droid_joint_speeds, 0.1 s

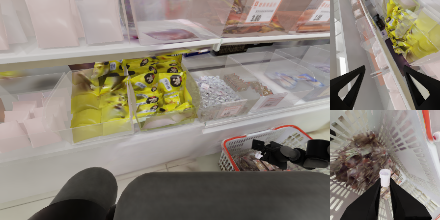R joints -48 80 -93 -92 21 6 -10, 320 -418 215, 29 5 -96, 87 -44 24, 20. L joints 48 38 110 -119 57 -74 -83, 188 353 692, 86 -50 -10, 15 44 -89, 89. Torso joints 91. Base. Camera 65 59 813, 70 0 -72, 0 -100 0

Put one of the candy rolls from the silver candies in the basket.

[0.78, -0.66, 0.54, 1.09, 0.17, -0.21, 0.00, 0.84, 0.00, 0.00, 0.00, 0.00, 0.00, 0.00, 0.00, 0.01, 0.000, 0.000, 0.000, 0.00]
